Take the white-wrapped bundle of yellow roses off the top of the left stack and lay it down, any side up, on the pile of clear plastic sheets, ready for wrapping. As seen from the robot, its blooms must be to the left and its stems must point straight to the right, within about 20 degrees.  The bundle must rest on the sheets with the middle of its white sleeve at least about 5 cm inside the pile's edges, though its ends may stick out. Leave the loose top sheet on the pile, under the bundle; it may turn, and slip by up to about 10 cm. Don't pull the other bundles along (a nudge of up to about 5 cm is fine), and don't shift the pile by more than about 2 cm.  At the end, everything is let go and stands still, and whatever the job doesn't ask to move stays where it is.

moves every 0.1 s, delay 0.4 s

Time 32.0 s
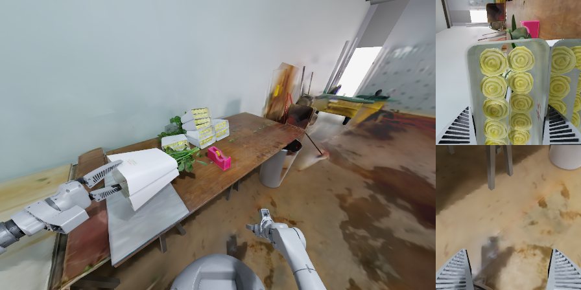C533 R567714340503589546600498499119e553605227 L405594339543514589489599489104e401570192 E500533

L495514492
L497511493500502500490e493491500
L497509493e490486499
L495513492499501500490
L494514493
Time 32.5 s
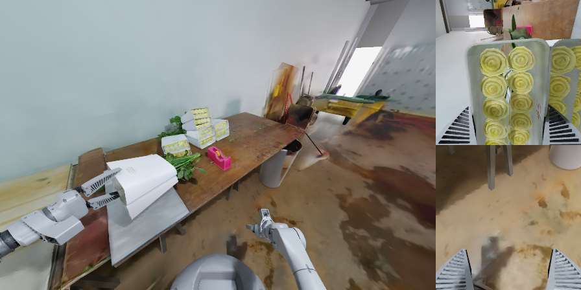C533 R567714340503589546600498499119e553605227 L404600335546515587488599489104e399568193 E500533

L496512493499501500490
L498509493e488484502
L498505496e486478501
L495509496499501500490
L495510495
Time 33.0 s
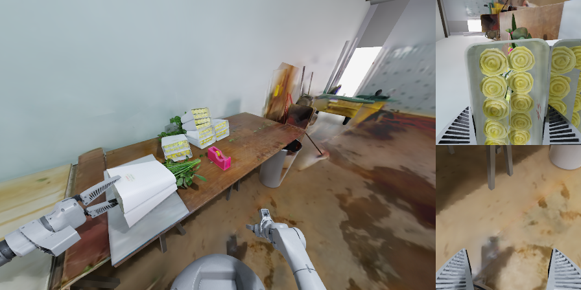C533 R567714340503589546600498499119e553605227 L403606331549516586487599489104e397565193 E500533

L496508495
L498505496500501500490e491487503
L498506497e489483504
L495508497
L494508497
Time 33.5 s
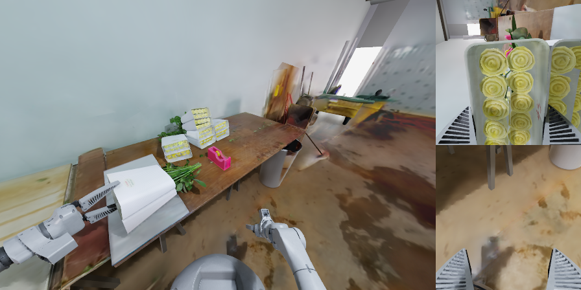C533 R567714340503589546600498499119e553605227 L402611328551517584487598489104e393560195 E500533

L495505497500500500490
L495504498e493491505
L497503499e493489504
L496504499
L495502499
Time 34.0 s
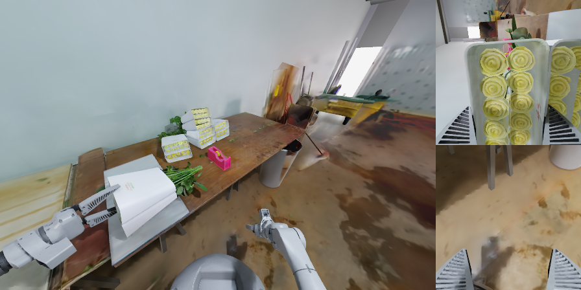C533 R567714340503589546600498499119e553605227 L403613326553517583487598489104e390556196 E500533

L495502499500500500490
L496503499
L497502500
L498502499
L498502499e496494502
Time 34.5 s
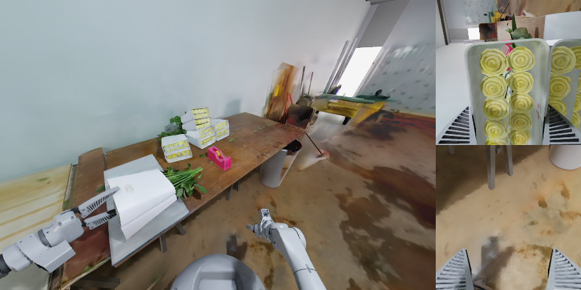C533 R567714340503589546600498499119e553605227 L402615325554517583487598489104e389554197 E500533

L498501500e496493503
L496501500
L496500500
L496500500
L496502500500500500490
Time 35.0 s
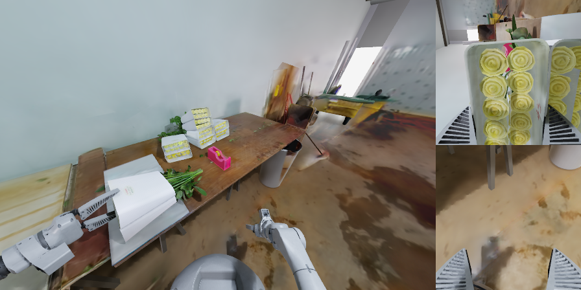C533 R567714340503589546600498499119e553605227 L402617324554517582486598488104e388553198 E500533

L495503500
L496502500
L498500500
hold
L498500501
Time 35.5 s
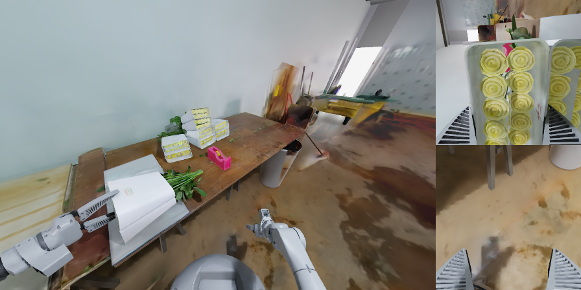C533 R567714340503589546600498499119e553605227 L402618323555517582486598488104e387552199 E500533

L498499501
L498499501
L498499501
L498499501
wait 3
L500500501
L500501501
L499502500
L499502500
L500504500
L500505500
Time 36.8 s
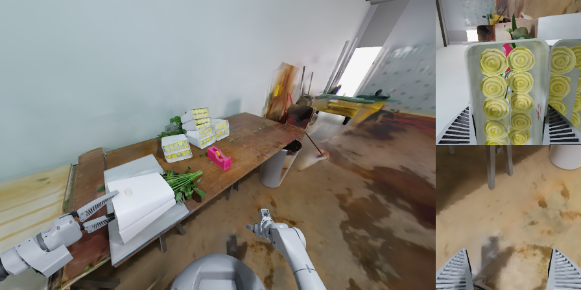C533 R567714340503589546600498499119e553605227 L401619323555518582487598488104e387552200 E500533

L499504500
L500503500
L500504499
L500505499
L500505500
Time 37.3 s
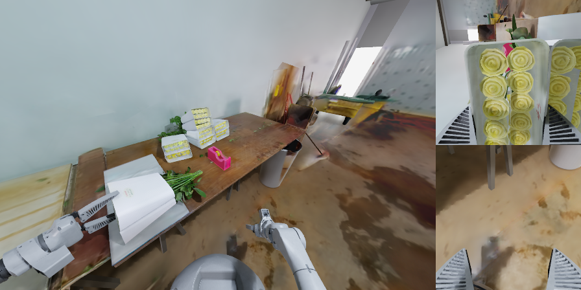C533 R567714340503589546600498499119e553605227 L401619323554517582487598488104e387553200 E500533

L500505500
L500505499
L500505499
L500506499
L500507499
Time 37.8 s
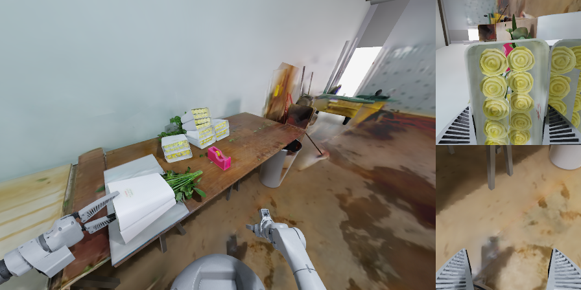C533 R567714340503589546600498499119e553605227 L401620323554516582488599489104e387553201 E500533

L500507499
L500508499
L500508498
L500509498
L500509498
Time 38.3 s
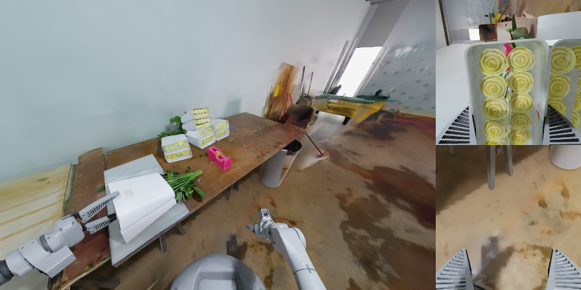C533 R567714340503589546600498499119e553605227 L401621323554516583488599489104e387554201 E500533

L500510498
L500500500500500500490
L500500500
L500502499
L500502499
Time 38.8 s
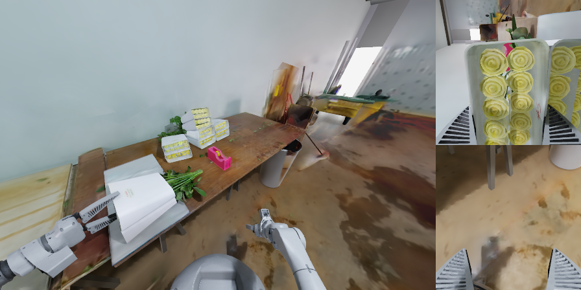C533 R567714340503589546600498499119e553605227 L401621324554515583488599490104e387554202 E500533

L501502499
L501502499500500500517
L500502499499500500517
L500502499499500500516
L501503499
L501503498
L501502499
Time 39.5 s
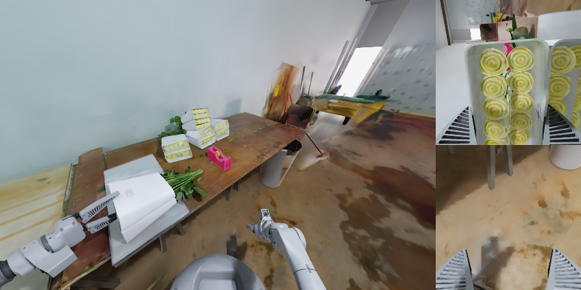C533 R567714340503589546600498499119e553605227 L401621324554514583489599490110e387554202 E500533

L501502499
L498500494
L494499489
L492500486
L491501486
L491500486
L491500486
